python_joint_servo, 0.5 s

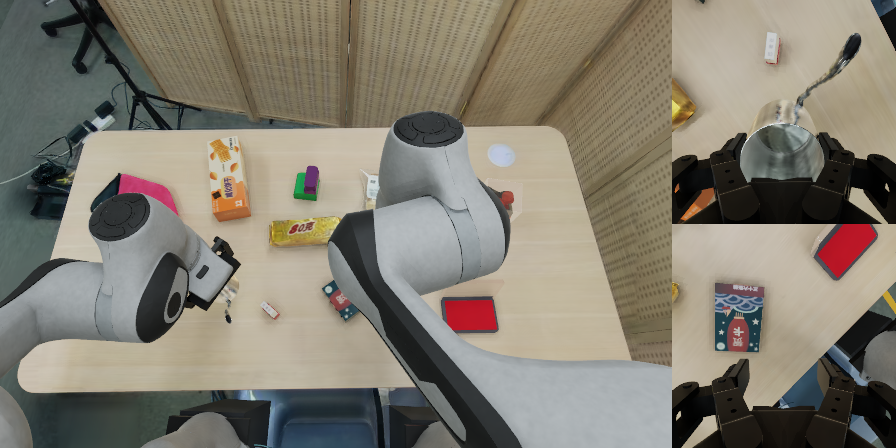R joints 18 -23 4 -146 4 112 19, 326 -111 257, -20 -3 -98, -69 -70 17, 59. L joints -5 -28 3 -168 -1 140 74, 321 232 163, -1 -3 -100, -86 50 -1, 61. Camera 163 -15 879, 37 1 -93, 3 -100 0
right.servo_j([0.310, -0.394, 0.066, -2.550, 0.074, 1.949, 0.334])
right.gripper.move(0.059)
left.servo_j([-0.080, -0.481, 0.045, -2.935, -0.016, 2.447, 1.284])
left.gripper.move(0.061)

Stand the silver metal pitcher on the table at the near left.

right.servo_j([0.380, -0.240, 0.093, -2.441, 0.103, 1.903, 0.182])
right.gripper.move(0.060)
left.servo_j([0.077, -0.523, 0.161, -2.953, 0.124, 2.434, 1.445])
left.gripper.move(0.021)
